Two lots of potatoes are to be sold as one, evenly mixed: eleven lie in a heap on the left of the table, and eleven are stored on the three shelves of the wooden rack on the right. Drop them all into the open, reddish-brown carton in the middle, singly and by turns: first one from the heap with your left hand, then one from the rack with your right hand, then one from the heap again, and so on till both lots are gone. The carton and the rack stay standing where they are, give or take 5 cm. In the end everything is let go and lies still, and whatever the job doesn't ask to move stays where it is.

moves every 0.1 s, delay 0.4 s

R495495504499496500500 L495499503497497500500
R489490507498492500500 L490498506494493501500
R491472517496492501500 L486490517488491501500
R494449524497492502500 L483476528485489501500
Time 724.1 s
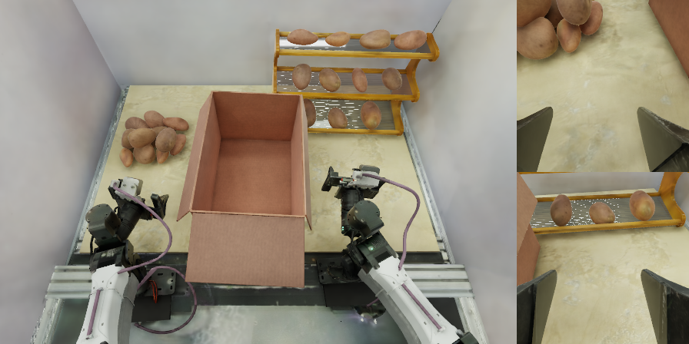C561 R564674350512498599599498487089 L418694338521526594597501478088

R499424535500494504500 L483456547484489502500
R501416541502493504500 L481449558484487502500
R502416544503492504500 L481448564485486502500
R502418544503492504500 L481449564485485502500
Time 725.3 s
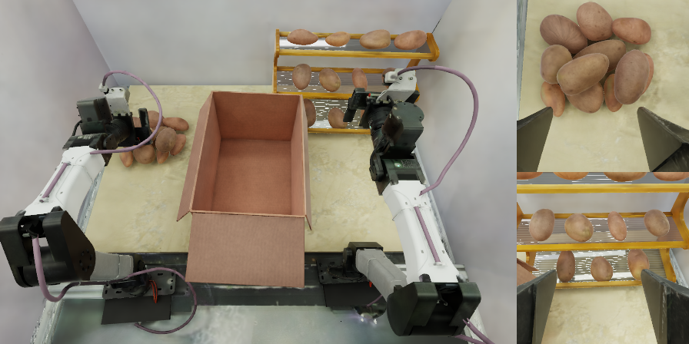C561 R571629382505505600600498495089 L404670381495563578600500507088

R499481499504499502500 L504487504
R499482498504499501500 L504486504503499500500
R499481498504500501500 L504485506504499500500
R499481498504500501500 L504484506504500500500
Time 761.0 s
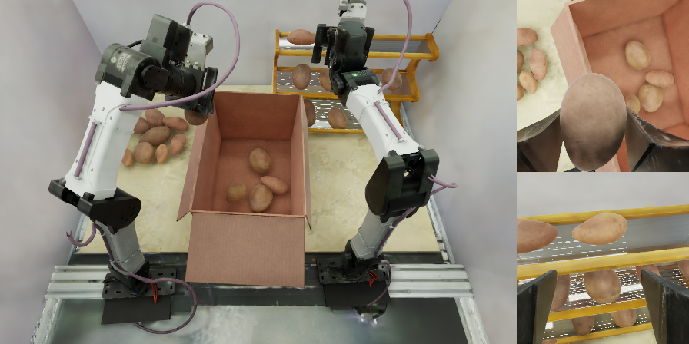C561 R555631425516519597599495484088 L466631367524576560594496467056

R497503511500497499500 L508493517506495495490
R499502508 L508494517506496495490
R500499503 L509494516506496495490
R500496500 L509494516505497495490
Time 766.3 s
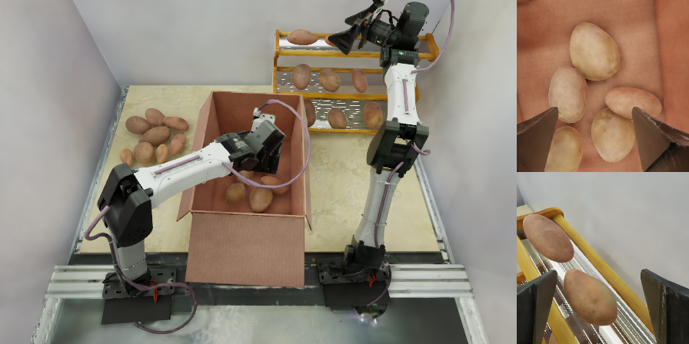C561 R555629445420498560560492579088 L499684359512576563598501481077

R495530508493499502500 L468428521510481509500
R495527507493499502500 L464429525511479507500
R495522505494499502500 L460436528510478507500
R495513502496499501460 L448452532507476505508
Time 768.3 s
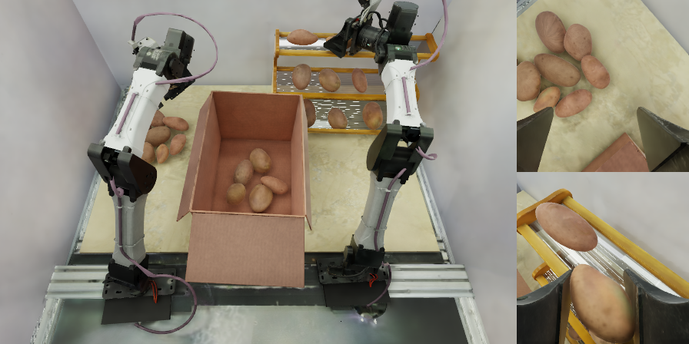C561 R549631435430519569571506570051 L427660404449568553566492574087

R464509448491508487490 L480542502494492509500
R476504467495506491490 L486525498496494507500
R484499481498505495490 L489514497497496506500
R496490491502505498490 L491509496498496506500
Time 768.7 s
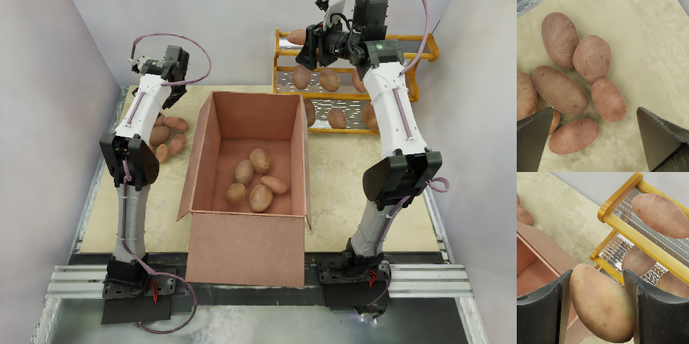C561 R524628406441544568577502564051 L414683412438568538554501584087

R502483496504504501490 L492509495497497506500
R503481498505503502490 L491510495497497506500
R502478497505502503490 L491510495496497506500
R501477497506501503490 L492511495496497505500
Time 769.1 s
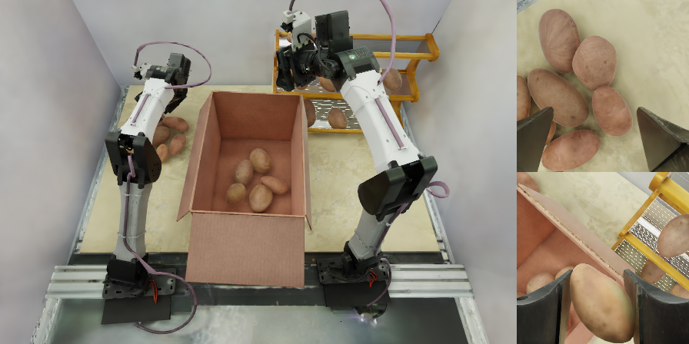C561 R515635398448556565578500563051 L413687412436568537552503585087

R500477497506501503490 L495511495496498504500
R500477497506500503490 L497507495497499502500
R500479497506500503490 L498499496
R499482499505500503490 L499497497
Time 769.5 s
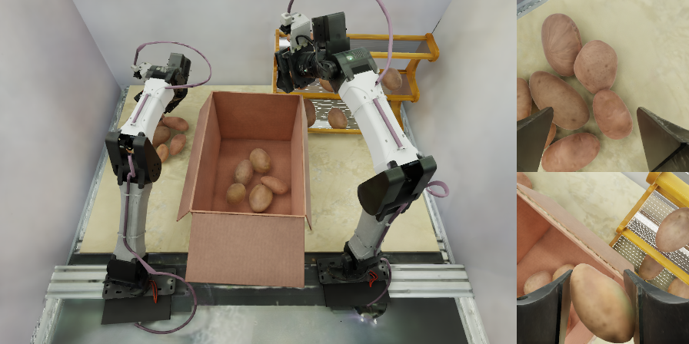C561 R516636398450557565579499561051 L412688413433566536550504586087

R498487501504500502490 L500497497
R498494503 L500497497
R498498504 L500496498
R498499504 L500495499
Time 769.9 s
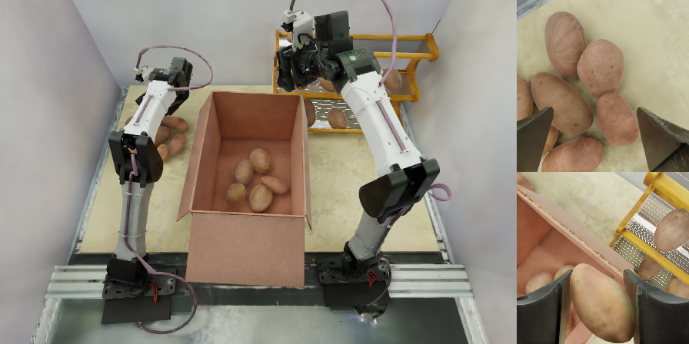C561 R517632397450555567580499560051 L411690412432565533549507587087

R498500503 L501493500
R498500502 L501493500
R498501502 L501493500
R499502502 L501493501
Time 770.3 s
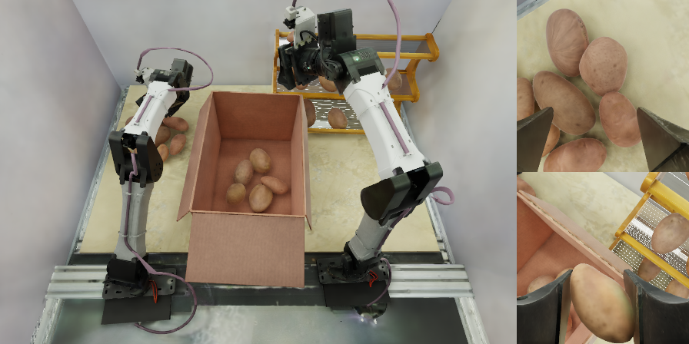C561 R516630397449552569580499560051 L411691411432565532549509587087

R499503501 L501494501
R499504501 L501497501
R499504501 L501498501
R499504501
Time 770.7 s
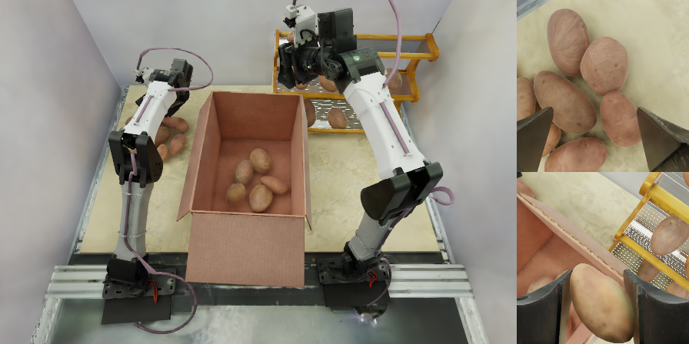C561 R516629397449551569580498560051 L411691411432565532549509587087

R499504501
R500504501
R500503500
hold
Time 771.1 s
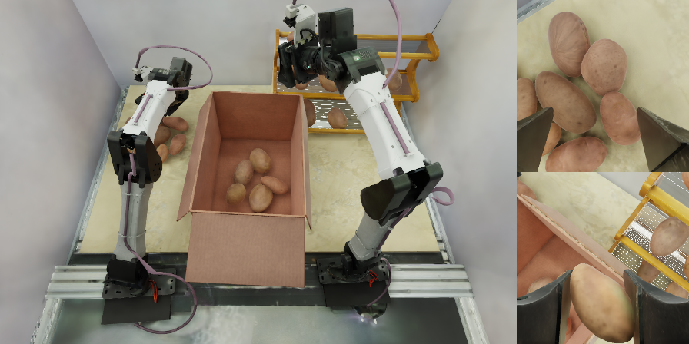C561 R516629397449551569580498560051 L411689411432565533549508587087

hold
hold
R500505498499503499490 L495498508495508507500
R499509496498507499490 L489496515491515515500
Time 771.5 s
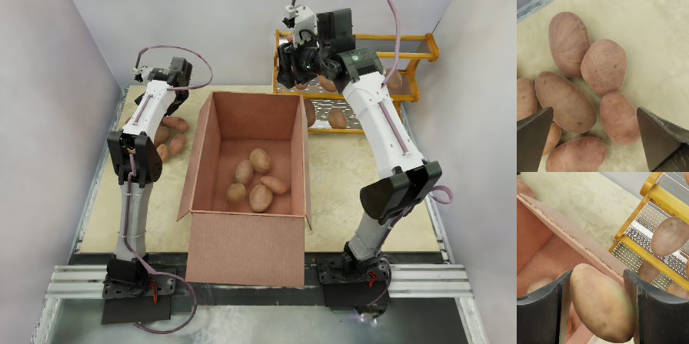C561 R516630397449552569580499560051 L411689411432565533549508587087

R488523483494509497490 L484509524487519521500
R479537470491510496490 L480527531485519526500
R469548453489509496490 L474546527485513523500
R466547445489509497490 L470563521485508519500
R467545444491509499490 L470557511488503513500
R468545447492510500490 L472545504491500510500
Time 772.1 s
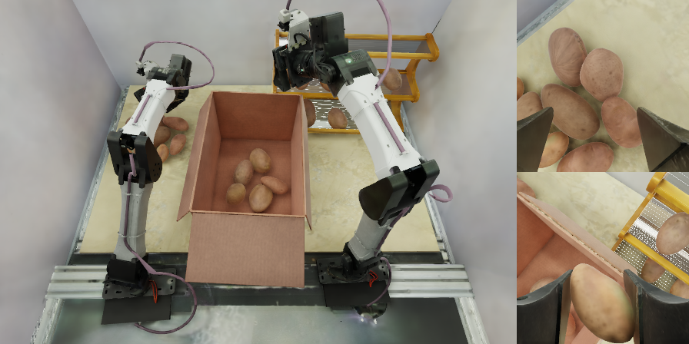C561 R512635396452555568581499558051 L410687414431561538559518579087

R474551448492510502490 L481530501494500507500
R477555448492511502490 L489524501496500506500
R484559447492510502490 L494524500496500505500
R488559448492509502490 L495520499496499504500
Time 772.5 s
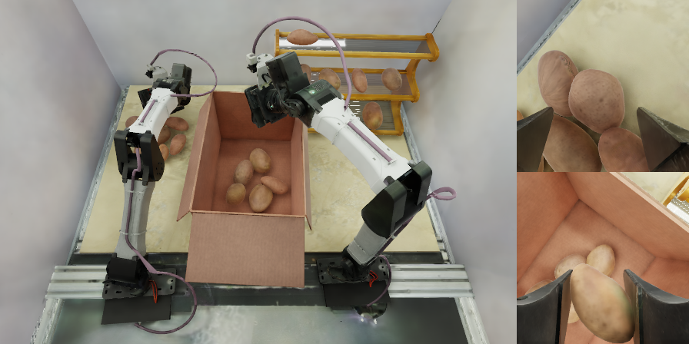C561 R496655375456569558582504557051 L402699419426556537562536570087

R494553453493507502490 L496519499497499504500
R499546459494506501490 L497519499497499503500
R502530473497506501522 L497518499497499503460
R504518483499505500522 L498516499497500502460
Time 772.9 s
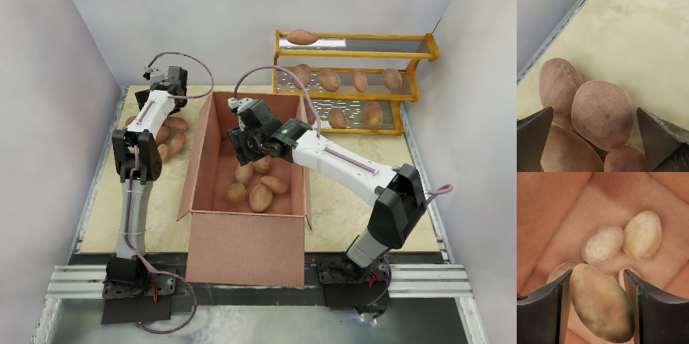C561 R488677355459577550583509555051 L399700419425554537561538569087

R506506493502504500521 L500512499498500500460
R510507495501502498500 L500511498497500500460
R514500500502498496500 L499511496496500500460
R518494504504496495500 L498511493495500501460
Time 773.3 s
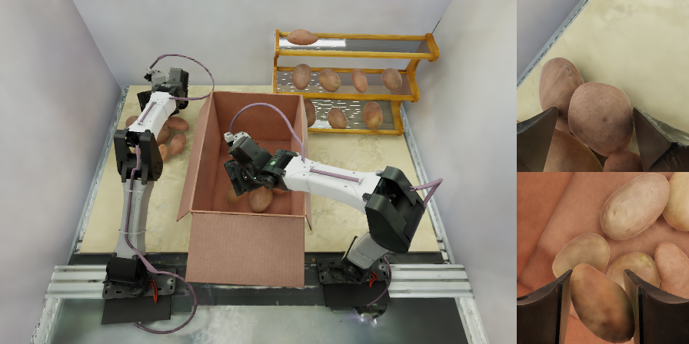C561 R486690343460580544584513553070 L399702420423552536560540569064

R522477517508493495500 L499501495496500500490
R526461529511491496500 L499491497497501500490
R525442544515490498500 L502464497500502498490
R521428553517489500500 L504438496504504495490
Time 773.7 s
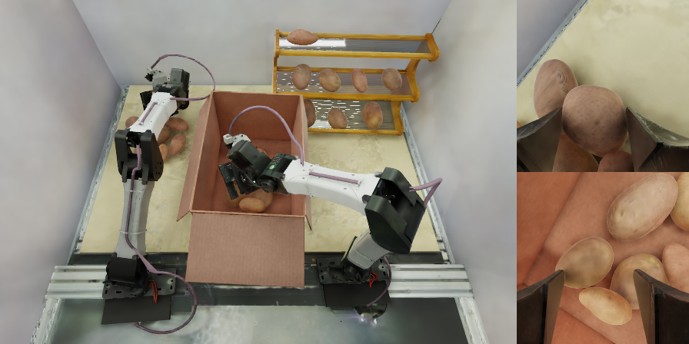C561 R485690343459579545583513554072 L399702420423552536560541569064

R518423555519486501505 L515415491506508492490
R518424553519485501505 L526395488509511490490
R526431551519485502510 L538374483514514488490
R531438550518485504507 L547365479517515488490
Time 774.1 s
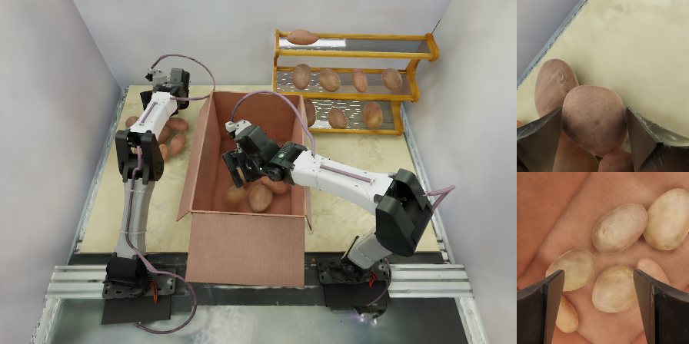C561 R488679353455574551580508559072 L399702419423553535560542568064

R539449552517486505510 L559369475518518487490
R542452554517486508506 L563383470516519488490
R543455558518486510500 L563396467515520489490
R543457560518485512500 L561400464516520489490
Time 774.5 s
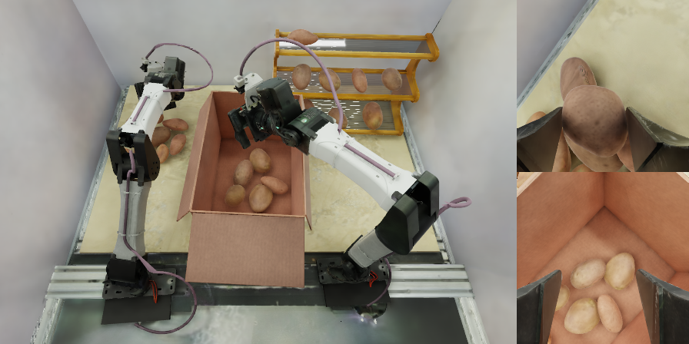C561 R491652372444556561574500567081 L403686416429558540567537565064

R544460562519485513500 L560398460518520489490
R545462563519485514500 L561396458520520489490
R546470564517486514500 L564401455521520490490
R548477565515488513500 L567407455522520490490
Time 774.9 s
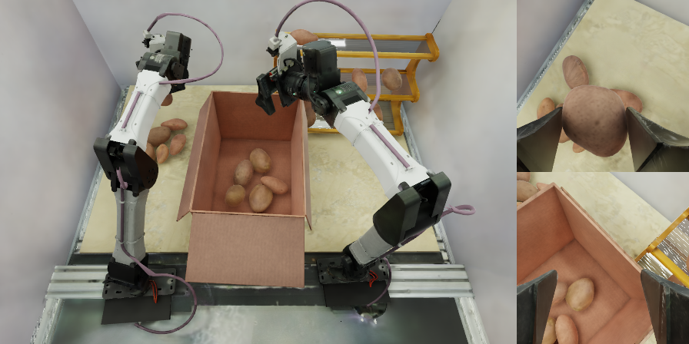C561 R508634394434537565569496572088 L423657410444557560581523554064

R541489559511489512500 L571419455520519489490
R536500553507491510500 L573430456519518489490
R523506536504493508500 L566453464514515491490
R515507524502495506500 L558471470511512492490
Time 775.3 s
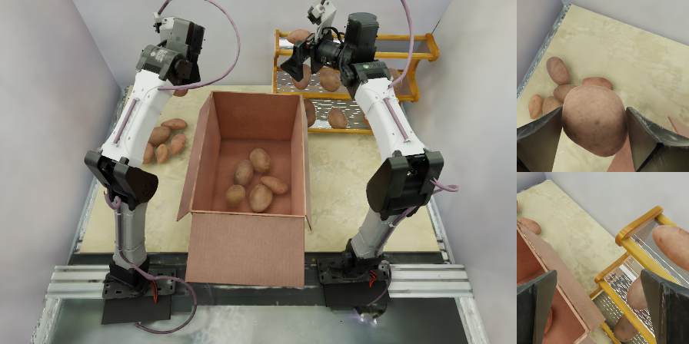C561 R522626415426518565565493576088 L440639401457552574590513543064

R507503509500496504500 L539481480508507493490
R506496502500498502500 L524489489506503494490
R506496499 L510480494507500493490
R507499499 L504477497508499493490
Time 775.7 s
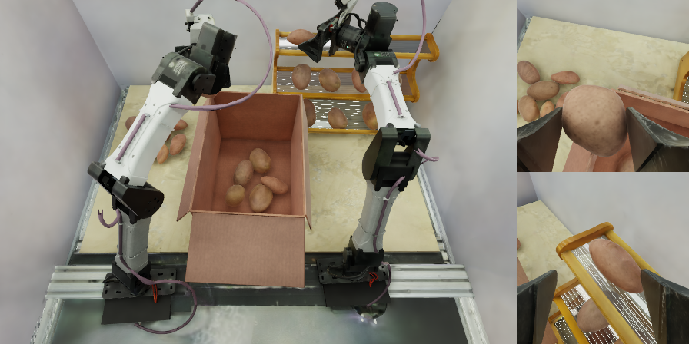C561 R534628434421505561561493579088 L467630390477548585597507522064

R507502500 L503477497508499493490
R507503500 L503477497508499493490
R507503501 L503476497508499493490
R507504501 L503473496508499493490
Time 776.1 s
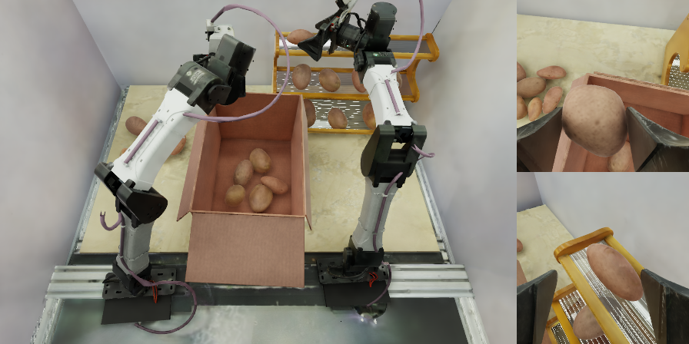C561 R533626434419502559558491581088 L472633388480549585598508518064

R505504500 L502474496508500493490
R502505500 L501476495506500494490
R499505500 L498478496505500495490
R498504500 L496484496503500497490
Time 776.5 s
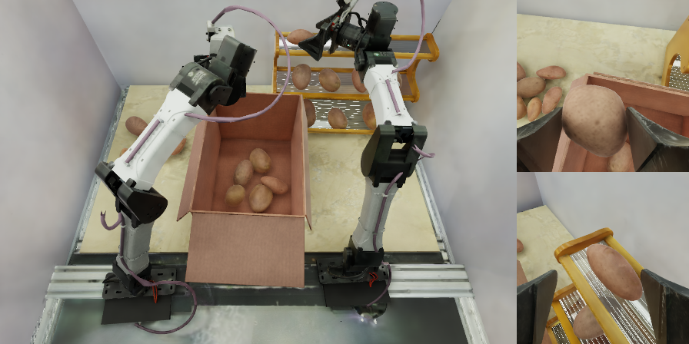C561 R534626434419502559559492581088 L473633389479548585598508519064

R499503500 L498490498
R499502500 L499495499
R499502501
L500502500
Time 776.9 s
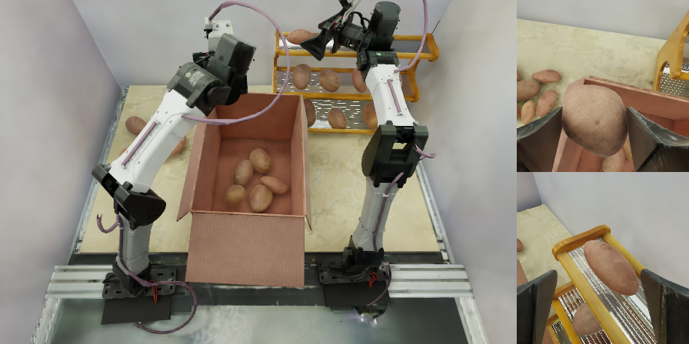C561 R535626434420503559559493580088 L473629388481545587598503520064

L500504500
L500504500
L500504500
L500504500
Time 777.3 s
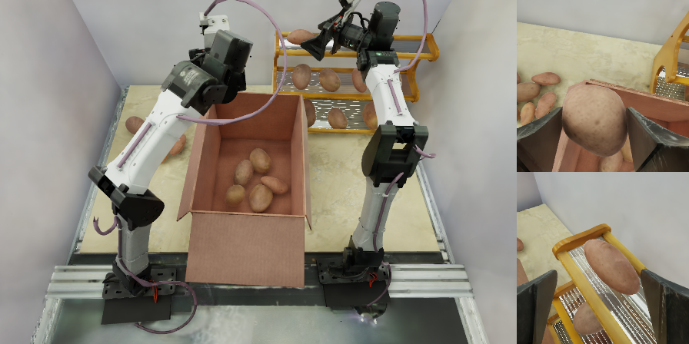C561 R535626434420503559559493580088 L473627387482543588598501520064

L500504500
L500504500
L500503500
L500503500
R500498505502498502500 L506506501500499498490
R499498509502495505500 L512509501501499495490
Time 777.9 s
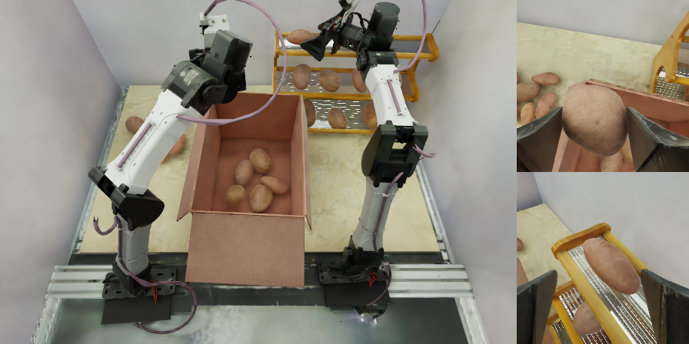C561 R535627434420504559559494580088 L473627387482543588598501520064

R496512520501494506500 L525523497500500493490
R493524528499494506500 L537538494498501492490
R487525525498496505500 L546554488497503492490
R481519519497497503500 L550560486497504490490
R478503511500498502500 L546567486496504490490
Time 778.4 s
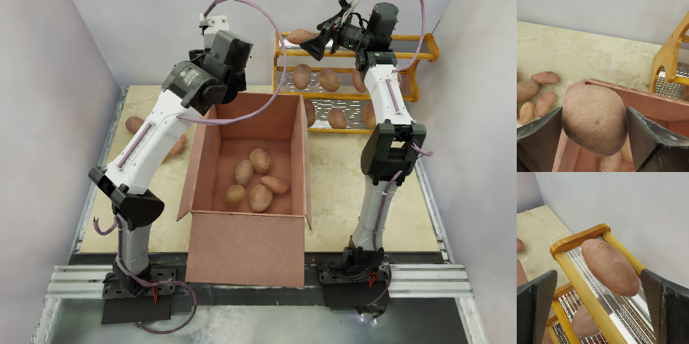C561 R534629437418501557557496582088 L474629387482544588598499520064

R473500510 L543568489496503488490
R474500507500498501500 L536568491496503489490
R477499506500498500500 L531571491496503490490
R486500503 L524567492495503492490
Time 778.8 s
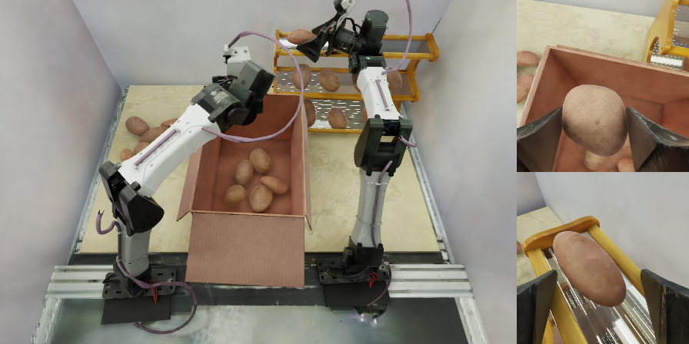C561 R533636445417500555555499583088 L485647383485551585599501516064

R492501502 L520562492495503494490
R494502500 L517547495496502495522
R494500500 L514540496497502497522
R494500500 L509533496496501499521
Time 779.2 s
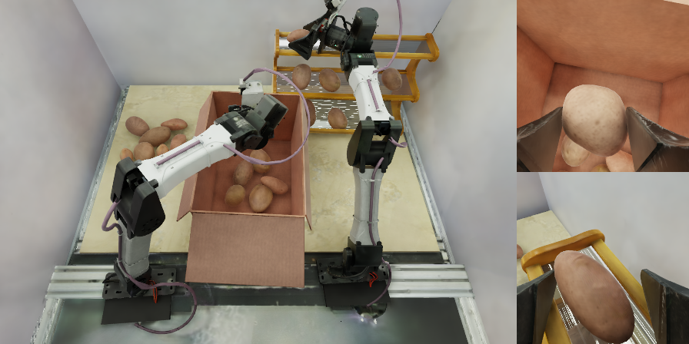C561 R527636447415498552552498585088 L493669379490557582599498514064

R494500500 L503533493494501503500
R495500500 L494528491493500506500
R495500500 L488524489492499509500
R497499500501501500460 L481505491493496511500
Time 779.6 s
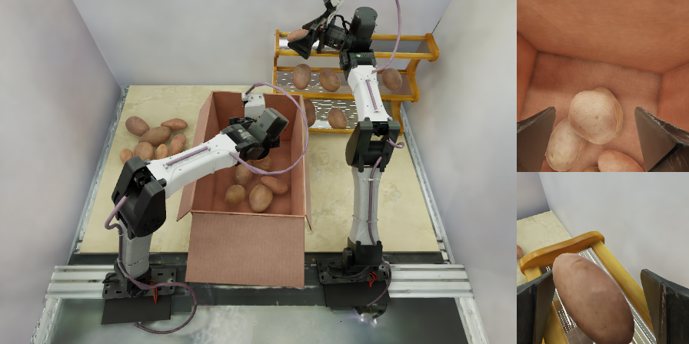C561 R527636447415498552552499585088 L497677378494557582599493513084

R499499500501501500460 L476485494494494513500
R501499500501501500460 L475457501499492511500
R503500501501501500460 L473442506502490510500
R503501500500501500460 L467444509502488508500
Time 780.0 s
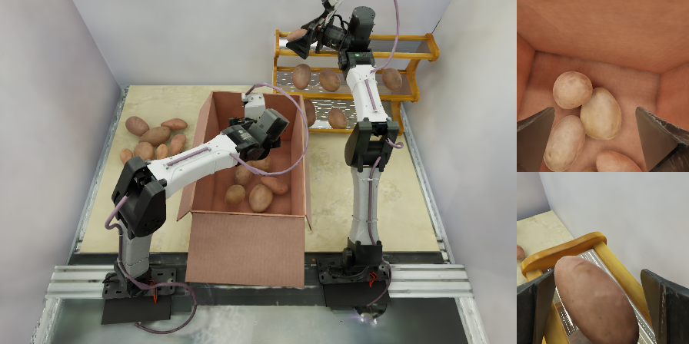C561 R525636447415499553553500585078 L495678377492559580599495513084

R503502500499501500460 L463448512501487507500
R504492498500502500490 L451465517499485504500
R505482497501502500490 L440477522497483502500
R508463488500507500490 L425500523492480501500
